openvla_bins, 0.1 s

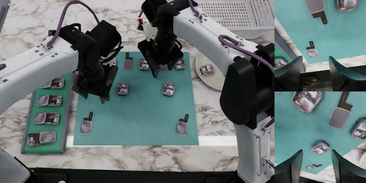R 80 -74 725, -12 34 93, 85 -45 27, 55. L -126 12 662, 0 30 95, 96 26 -9, 52. Camera 704, 1 -40 -92

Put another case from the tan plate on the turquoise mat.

140 127 129 128 126 120 162 139 130 128 129 128 127 150
